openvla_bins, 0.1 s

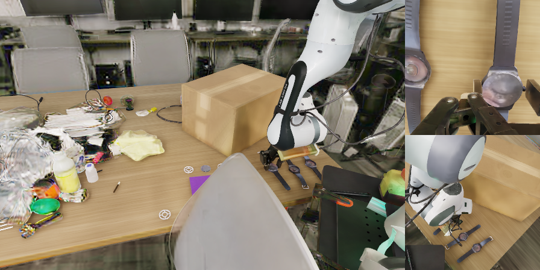R 279 126 1014, -9 74 66, -95 14 -28, 48. Camera 700, 3 -83 -55

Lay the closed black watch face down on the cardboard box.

131 113 117 128 125 126 26
